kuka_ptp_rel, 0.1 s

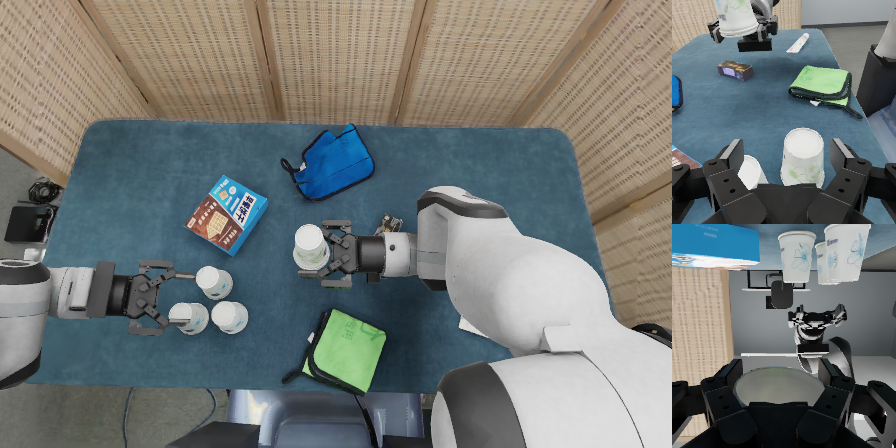R joints 18 30 -11 -129 96 86 -24, 453 61 173, -8 100 0, -100 -8 -1, 69. L joints 12 12 24 -144 -55 99 118, 350 286 138, 9 -89 -45, -100 -8 -3, 77. Camera 251 -3 873, 36 1 -93, 8 -100 2

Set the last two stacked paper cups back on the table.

L: PTP_REL {A1 -1.28, A2 -2.20, A3 -1.53, A4 -0.20, A5 -1.10, A6 0.71, A7 -2.82}
L: GRIP(84.7)
